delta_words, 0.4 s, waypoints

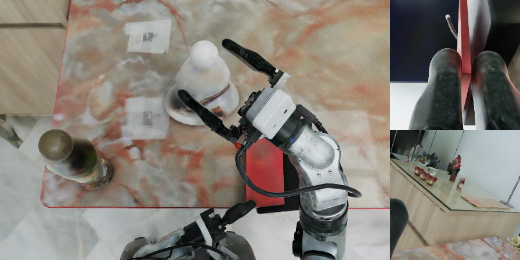R 16 383 219, -80 -23 56, 60 -34 72, 77. L 104 682 88, 89 3 46, -2 100 -3, 5. Camera 1041, -1 94 34, 100 1 0

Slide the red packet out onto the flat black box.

R right 0 open 1 L down 2 tipaway 0 open 20
